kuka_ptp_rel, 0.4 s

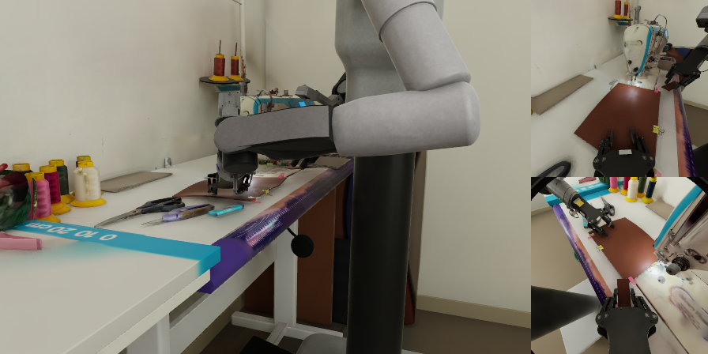R joints 67 83 -129 -137 47 8 -15, 219 -104 47, 39 59 -71, 83 -56 -1, 30. L joints 29 22 -6 -108 2 5 -58, 312 134 17, 44 -75 -49, -86 -50 -1, 44. Camera -122 987 224, 37 -91 -19, -93 -37 0

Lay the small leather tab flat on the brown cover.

R: PTP_REL {A1 -0.32, A2 -0.36, A3 0.03, A4 0.28, A5 -0.34, A6 -0.77, A7 -0.07}
R: GRIP(26.0)
L: PTP_REL {A1 0.07, A2 0.06, A3 -0.13, A4 0.03, A5 -0.09, A6 -0.09, A7 -0.07}
